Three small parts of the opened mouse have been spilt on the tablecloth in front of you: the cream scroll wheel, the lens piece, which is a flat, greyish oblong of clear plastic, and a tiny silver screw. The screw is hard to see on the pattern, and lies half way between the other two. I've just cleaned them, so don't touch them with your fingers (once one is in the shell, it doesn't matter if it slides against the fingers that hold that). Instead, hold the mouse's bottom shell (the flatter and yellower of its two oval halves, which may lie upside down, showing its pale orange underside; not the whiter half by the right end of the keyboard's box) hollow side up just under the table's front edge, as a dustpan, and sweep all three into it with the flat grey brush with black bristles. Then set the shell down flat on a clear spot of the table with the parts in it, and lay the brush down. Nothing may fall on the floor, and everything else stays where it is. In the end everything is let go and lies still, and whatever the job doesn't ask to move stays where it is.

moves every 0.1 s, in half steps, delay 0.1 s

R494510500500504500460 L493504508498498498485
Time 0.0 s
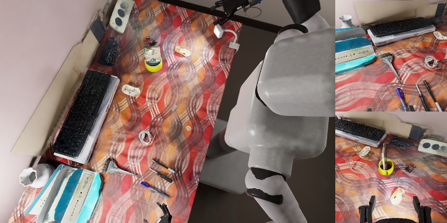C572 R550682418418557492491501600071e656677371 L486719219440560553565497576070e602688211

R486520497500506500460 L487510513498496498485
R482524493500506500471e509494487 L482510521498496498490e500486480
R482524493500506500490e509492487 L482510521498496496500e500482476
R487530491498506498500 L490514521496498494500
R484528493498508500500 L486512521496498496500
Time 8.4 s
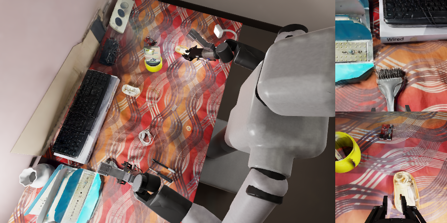C572 R524748414439568541556500583024e638699353 L447749258447583517531500595053e548693203

R494506504 L496508500498500500488
R492504505 L498508500
R494504506 L500506500
R494504504 L498504500
R494504502 L498504500e493488489
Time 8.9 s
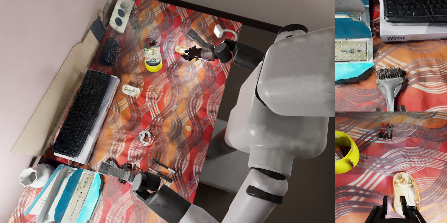C572 R523750415439568541556500583024e637700354 L446751258448584516531500595038e546692201

R494504504 L500504500e491486489
R496502504
R496500502 L500502500
R494502502 L500504502
R494502502
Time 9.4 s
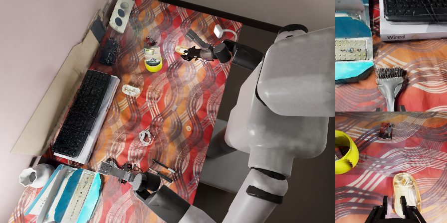C572 R522751416439568541556500583024e636700355 L446752258448584516531501595038e545690200

R496502504 L500502502
R496502504 L498502502
R496502504 Le494492494
R494502502 L500502502e494490494
R494502502 L498502498
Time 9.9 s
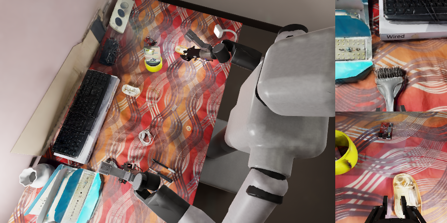C572 R522752416439568541556500583024e635701355 L446753258448584517531500595038e545690200

R496500502 L500504500
R496500504
R494502504 L500504502
R494502504 L500504500
hold
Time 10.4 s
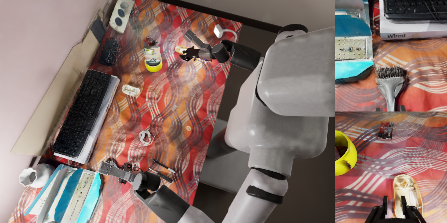C572 R521753417439568541556500583024e634701356 L446753258448584516531501595038e544689199

hold
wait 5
R500500500502500502500 L500502502
R500502500 L500504502
R502506498 L500506502
L500506500
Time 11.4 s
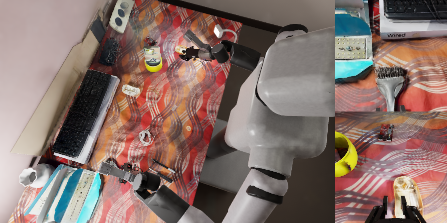C572 R520753417438567541556500583024e634701356 L446754258448584516531501595038e544689199

L500506502
L500506502
L500506502
L500506502502500502500
L502506502
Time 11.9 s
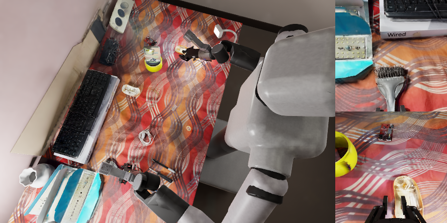C572 R520753417438567541555500583024e634701356 L446755258447583517531500595038e544689199

L504508500
L504510500
L500500500
hold
hold
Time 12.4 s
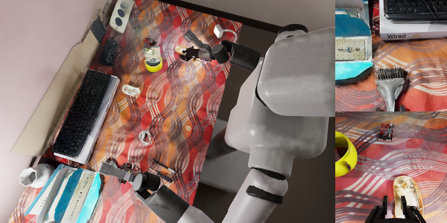C572 R520753417438567541556500583024e634701356 L445755258446583517531500595038e544689199

hold
hold
R500500500500500500476 L500502500500500502462
R500500500500500500476 L500502500500500502462
R500500500500500500487 L500502500500500500474
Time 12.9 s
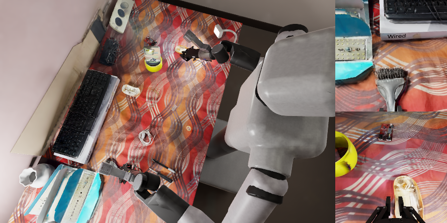C572 R520753417438567541556500583008e634701356 L445755258446583517531500595021e544689199

L502500502500500500484
L502500502500500500484
L500500500500500500484
R500496500 L500496500
R500492500 L500492500
R506474496 L518472503
R510458495 L534450507
R519444489 L561434515
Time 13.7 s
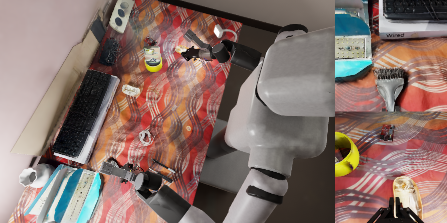C572 R521750416438567541555500583002e635701355 L448752259447583517530500595016e546689199

R525438482 L583428516
R521432486 L567424515
R513430493 L538420507
R504454502 L508446503
R500482504 L500478502e497490492
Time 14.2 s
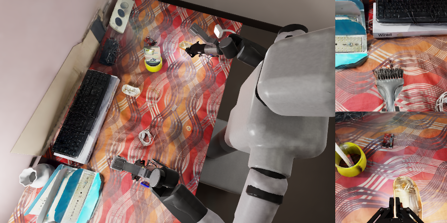C572 R525736413438567541555500583002e639698352 L462735261447583517531500595016e554688195

Le497490492
L498496498
L498496500
L498496500
hold
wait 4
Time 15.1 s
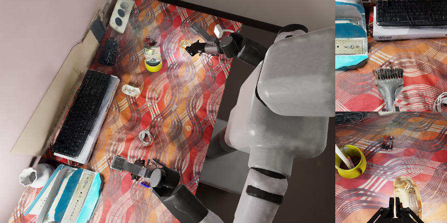C572 R525735413438567541555500583002e639698352 L462734262446583517531500595016e553687194

L498500506502502500490e498498500
L494498526506506502490e490500501
L488498549508512503490e477500506
L485496571510518503490e465500509
L481490589514524507490e455498513
L484486605513530509490e447494512
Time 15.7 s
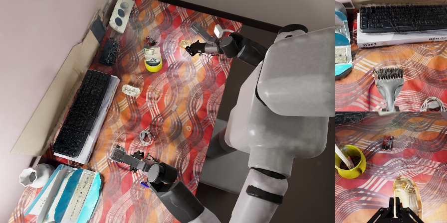C572 R525735413438567541555500583002e639698352 L460733274447580529541494591016e548687196

L490486612514536507490e439490515
L491482616511540509490e433486517
L496482610509542509490e430480519
L506484605507544509490e430472519
L509488589503546510490e433466517
